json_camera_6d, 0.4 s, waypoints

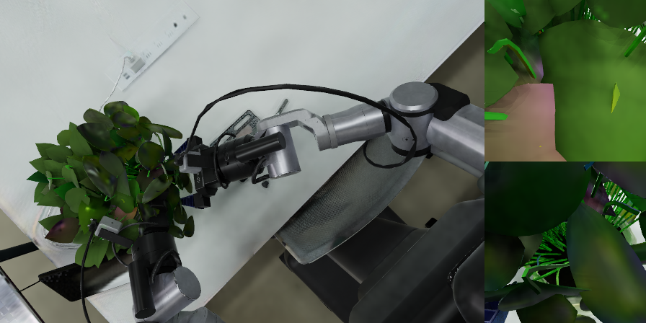R -166 44 878, -87 27 40, -15 -94 29, 103. L -232 62 852, -36 -70 62, 47 -71 -53, 103. Camera 1002, 0 -5 -100
{"right": {"position": [-0.166, 0.044, 0.878], "rotation": [-0.460, -0.193, -0.867, -0.153, -0.944, 0.292], "gripper": 0.103}, "left": {"position": [-0.232, 0.062, 0.852], "rotation": [-0.809, -0.100, -0.579, 0.465, -0.711, -0.527], "gripper": 0.103}}

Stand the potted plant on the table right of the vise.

{"right": {"position": [-0.172, 0.059, 0.864], "rotation": [-0.453, -0.205, -0.867, -0.161, -0.938, 0.306], "gripper": 0.103}, "left": {"position": [-0.221, 0.047, 0.845], "rotation": [-0.811, -0.107, -0.576, 0.473, -0.699, -0.536], "gripper": 0.103}}
